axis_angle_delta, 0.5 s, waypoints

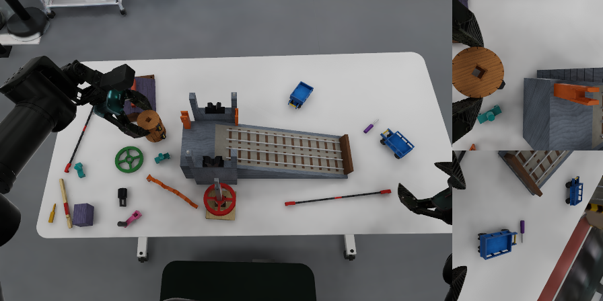R 419 -458 78, 76 18 -62, 45 -84 30, 95. L 560 246 80, 0 -51 -86, -100 -1 1, 64. Camera 146 -4 860, 39 4 -92, 2 -100 -4

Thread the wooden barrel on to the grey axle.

left position: -0.1 0.0 -1.5; rotation: 0.96 0.28 0.05 0.3; gripper: 2.4
